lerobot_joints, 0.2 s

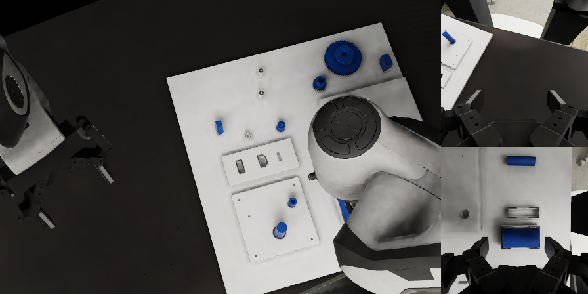R joints 16 -5 -14 -169 -33 157 87, 298 -243 65, -6 -20 -98, -99 16 3, 77. L joints -8 9 -3 -124 -12 106 115, 421 119 189, -46 -12 -88, -26 97 0, 85. Camera 168 33 1017, 28 -13 -95, -42 -91 0
{"right_j1.pos": 15.9, "right_j2.pos": -5.1, "right_j3.pos": -13.8, "right_j4.pos": -169.0, "right_j5.pos": -33.1, "right_j6.pos": 156.8, "right_j7.pos": 87.4, "right_grip.pos": 91, "left_j1.pos": -7.8, "left_j2.pos": 8.7, "left_j3.pos": -3.3, "left_j4.pos": -123.9, "left_j5.pos": -12.0, "left_j6.pos": 106.4, "left_j7.pos": 114.7, "left_grip.pos": 100}

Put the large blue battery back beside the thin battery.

{"right_j1.pos": 15.4, "right_j2.pos": -7.1, "right_j3.pos": -13.3, "right_j4.pos": -170.8, "right_j5.pos": -37.0, "right_j6.pos": 157.4, "right_j7.pos": 91.3, "right_grip.pos": 91, "left_j1.pos": -7.8, "left_j2.pos": 8.7, "left_j3.pos": -3.3, "left_j4.pos": -123.9, "left_j5.pos": -12.0, "left_j6.pos": 106.4, "left_j7.pos": 114.7, "left_grip.pos": 100}
